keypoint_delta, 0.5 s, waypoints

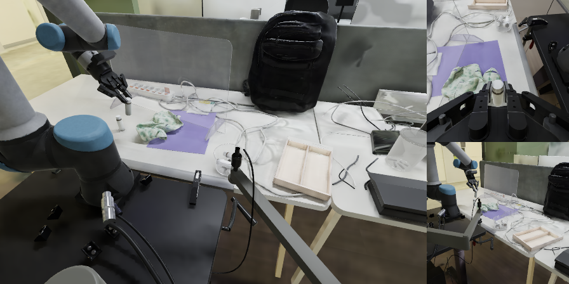R -349 391 766, 61 76 -22, -34 0 -94, 20. Camera 596, 0 63 78, 100 0 0

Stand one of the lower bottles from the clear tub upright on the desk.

R313569570537451485555451523
